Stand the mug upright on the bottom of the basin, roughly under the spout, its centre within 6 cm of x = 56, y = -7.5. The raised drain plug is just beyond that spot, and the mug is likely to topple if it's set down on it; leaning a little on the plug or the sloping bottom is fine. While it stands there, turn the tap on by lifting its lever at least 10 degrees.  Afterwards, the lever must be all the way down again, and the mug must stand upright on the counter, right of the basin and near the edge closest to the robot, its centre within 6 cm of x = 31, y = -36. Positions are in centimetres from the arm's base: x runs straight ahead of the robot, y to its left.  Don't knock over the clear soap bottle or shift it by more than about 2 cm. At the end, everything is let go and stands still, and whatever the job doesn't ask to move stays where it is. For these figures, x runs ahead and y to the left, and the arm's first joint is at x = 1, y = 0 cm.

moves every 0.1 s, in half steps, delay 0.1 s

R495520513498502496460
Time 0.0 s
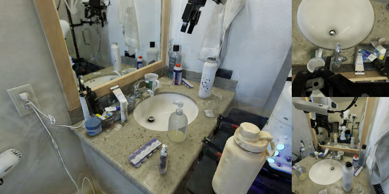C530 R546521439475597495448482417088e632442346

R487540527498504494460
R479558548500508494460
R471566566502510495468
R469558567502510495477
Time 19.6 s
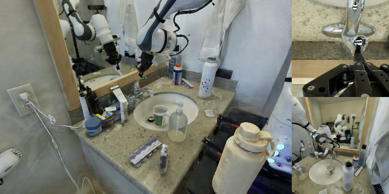C530 R491582466468591526438500422000e573460378

R535518475
R534516473
R534514473
R529508477
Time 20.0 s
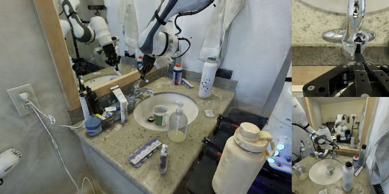C530 R494586464468591526437500422000e573460379

R529506477
R529504477
R533506476
R531508476
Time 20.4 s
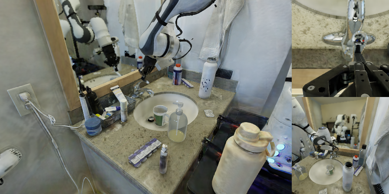C530 R495586463468591526437500422000e574460379

R530508479
R528508480
R527508480
R525508481
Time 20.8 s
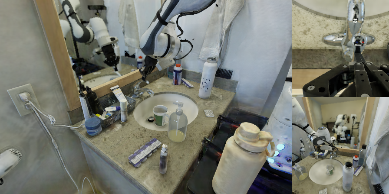C530 R496586463468591526438500422000e575459379

R525508481
R523510482
R520510485
R515510489
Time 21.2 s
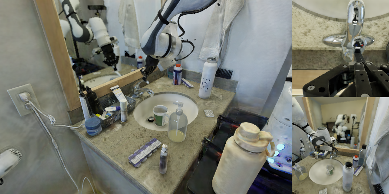C530 R497586462467591526438500422000e576458379

R510510492
R508510494
R505510496
R505510496
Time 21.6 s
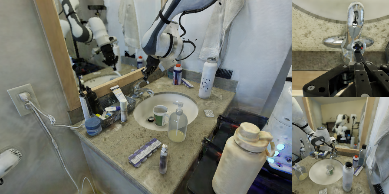C530 R499586461467591526438500421000e577458378

R503510497
R503510497
R503510497
R503510497
R503510497
R503510497
R503510497
R503510497
R516492487
R529472475
R552470463495500498500
R569466458495500498500
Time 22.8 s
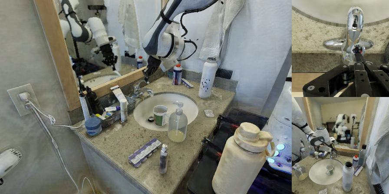C530 R500586460467591526438500421000e577457378

R562462466
R565470473498498501540
R570482480501500502540
R564488487501500502538
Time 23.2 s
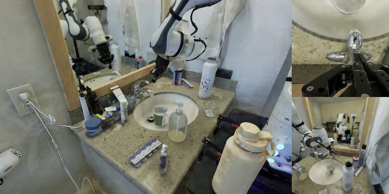C530 R512586452470593523438499422008e584452374

R559506497500504500529
R554520504497510499520
R539520510498510501512
R525536518495516498500
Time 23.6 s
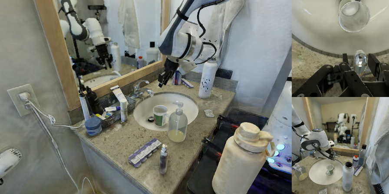C530 R524591449473594520436498423040e588451375

R514552524491522495500
R503552527491522493500
R500564526485526491500
R494570526481528491500
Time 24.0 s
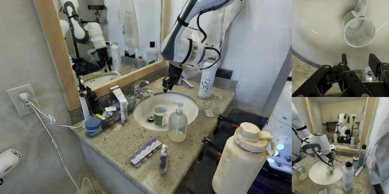C530 R531599447478596517430496429042e585453378

R486554529486524493500
R487556531485524491500
R486552529485522491500
R486548529488520492500
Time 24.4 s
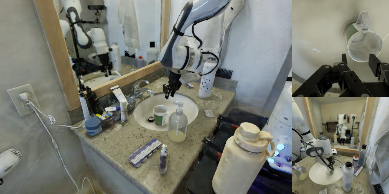C530 R535610446485598509422494438042e579458381

R482542531491516495500
R479536533496512495500
R477528533497510497500
R475522534499508498500
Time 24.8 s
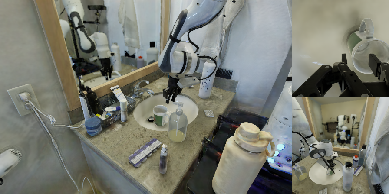C530 R536617446489599504418493443042e575462384

R475516534500508500500
R474508532500508500500
R474506532501506502500
R472506533501506502500
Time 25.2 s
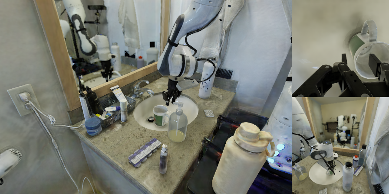C530 R536621446490599503417494444042e573465386

R472510531501506502500
R472508531502506504500
R472504531502506504500
R470500532502506504500
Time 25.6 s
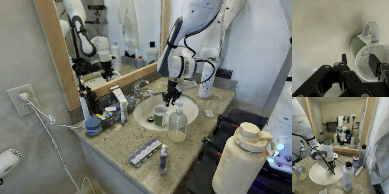C530 R536623446491600502417494445042e571466387

R470494532503504503500
R470492532503504503500
R471492529503504503500
R471492529503504503500
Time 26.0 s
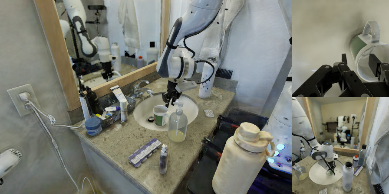C530 R536623447491600502417494445042e571467387

R478494524
R485498517
R495502509
hold
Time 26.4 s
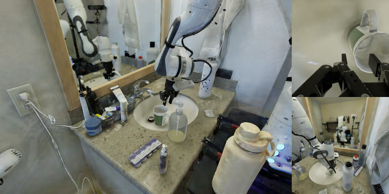C530 R532623450489599504416493446042e570468388

R504500500
R504498498
R503498497
R501498497
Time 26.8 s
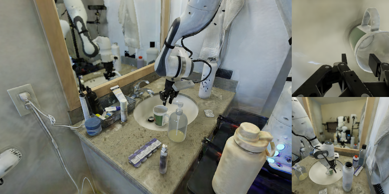C530 R533623450490599504416493447042e570468388

R500498496
R501498497
R503498497
R504498498
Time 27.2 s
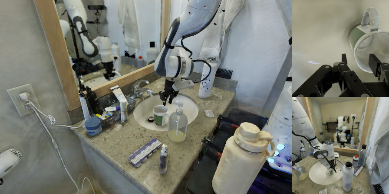C530 R532623450490599504416494446042e570468388

R504498498
R501516497
R499534498
R497550497
R492558501
R487556510
R486550514
